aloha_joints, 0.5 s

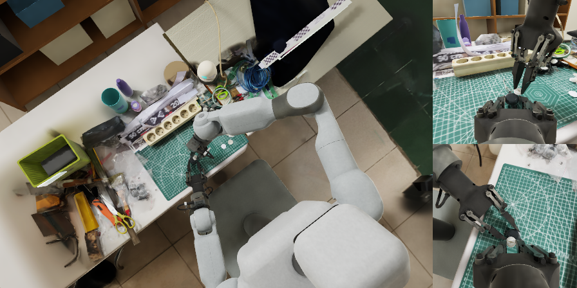R joints 16 69 -78 77 32 -29 -49, 448 58 37, -11 30 -95, 95 31 -1, 21. L joints 78 -70 -9 -99 -8 12 -1, 444 77 16, 83 -36 -42, -40 -92 0, 32. Camera 261 85 1481, 12 -9 -99, -59 -81 0
[1.365, -1.224, -0.154, -1.735, -0.146, 0.205, -0.013, 0.35, 0.277, 1.199, -1.366, 1.347, 0.567, -0.498, -0.856, 0.23]

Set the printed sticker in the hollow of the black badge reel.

[1.365, -1.224, -0.154, -1.735, -0.146, 0.205, -0.013, 0.32, 0.292, 1.238, -1.392, 1.330, 0.595, -0.503, -0.832, 0.19]
